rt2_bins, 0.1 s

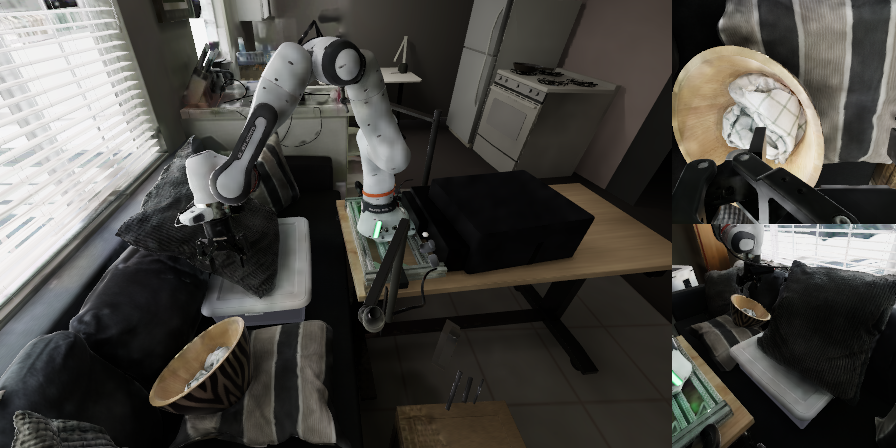R 504 258 410, -10 29 -95, -99 5 11, 87. Camera 253 974 1078, -8 -80 -59, -99 10 0

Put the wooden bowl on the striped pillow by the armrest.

0 122 142 114 132 129 136 1
